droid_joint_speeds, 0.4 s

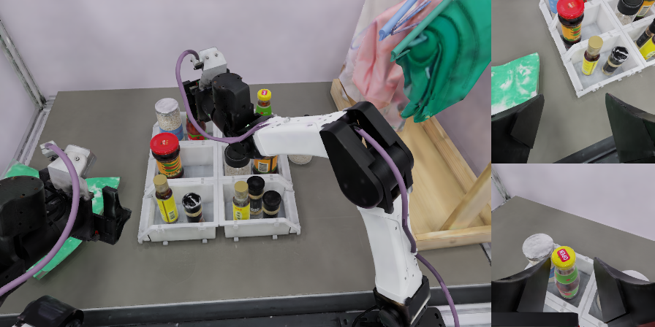R joints 40 119 82 30 14 0, 498 60 196, 89 44 -12, 44 -90 0, 60. L joints -26 21 34 -36 -3 -1, 195 222 202, 84 -34 -41, -38 -93 0, 81. Camera -197 -7 765, 64 -4 -76, -6 -100 0

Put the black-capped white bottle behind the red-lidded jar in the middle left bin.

[0.06, -0.38, -0.10, -0.71, 0.51, 0.30, 0.29, 0.00, 0.00, 0.00, 0.00, 0.00, 0.00, 0.05]
